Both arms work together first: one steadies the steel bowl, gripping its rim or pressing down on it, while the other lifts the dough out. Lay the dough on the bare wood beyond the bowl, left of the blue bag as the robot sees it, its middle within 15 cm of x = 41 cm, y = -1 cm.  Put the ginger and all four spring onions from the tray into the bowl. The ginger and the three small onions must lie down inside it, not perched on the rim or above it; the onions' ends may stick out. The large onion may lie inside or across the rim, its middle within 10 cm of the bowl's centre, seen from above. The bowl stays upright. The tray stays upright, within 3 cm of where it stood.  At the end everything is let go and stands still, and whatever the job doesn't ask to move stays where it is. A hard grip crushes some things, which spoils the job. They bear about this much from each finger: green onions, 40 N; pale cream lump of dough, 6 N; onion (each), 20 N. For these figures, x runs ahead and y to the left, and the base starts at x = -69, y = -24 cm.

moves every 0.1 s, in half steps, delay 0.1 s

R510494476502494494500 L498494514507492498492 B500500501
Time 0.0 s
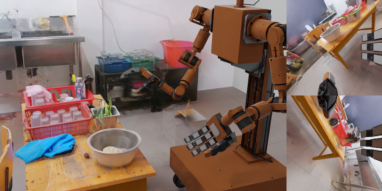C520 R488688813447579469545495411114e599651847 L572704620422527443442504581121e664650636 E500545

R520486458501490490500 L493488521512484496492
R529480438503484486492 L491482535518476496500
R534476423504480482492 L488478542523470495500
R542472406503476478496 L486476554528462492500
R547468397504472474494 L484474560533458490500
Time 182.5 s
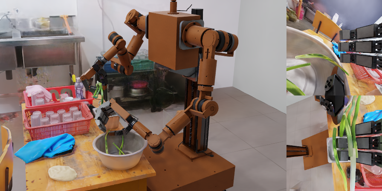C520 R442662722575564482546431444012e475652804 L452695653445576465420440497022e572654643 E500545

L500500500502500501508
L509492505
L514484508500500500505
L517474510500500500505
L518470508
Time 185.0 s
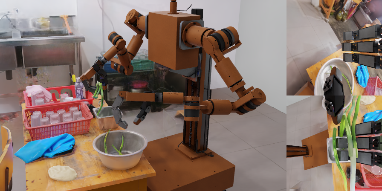C520 R442662721575564482546431444012e474652803 L488660599509598480429493430037e620647623 E500545

L516500449503484488500e507470460
L508502470497494494500
L503502490
L501502494
L500502496
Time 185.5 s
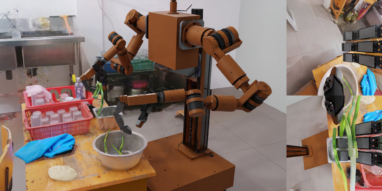C520 R442662721575564482546431444012e474652803 L491659590519597485436501423037e623639613 E500545

L500502496
L501504498
L501504498
hold
B501504500
B502509500
B503514500
B503517500
B504519500
B504519500
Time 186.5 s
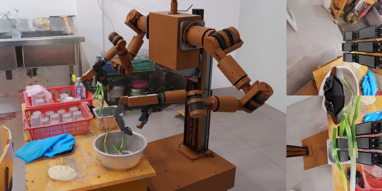C520 R443662719575564482546431444012e475652801 L492659587519597485436501423037e623639610 E500545

B504519500
B504519500
B504519500
B504519500
B504519500
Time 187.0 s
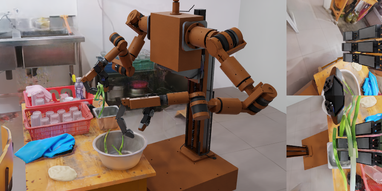C520 R445662713575564482546431444012e477652795 L494659581519597485436501423037e625639604 E500545

B504519500
B504519500
B504519500
B504519500
B504519500
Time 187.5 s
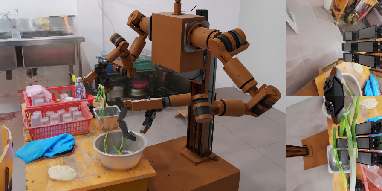C520 R447662707575564482546431444012e479652789 L496659575519597485436501423037e627639598 E500545

B504519500
B503519500
B503519500
B504519500
B504519500
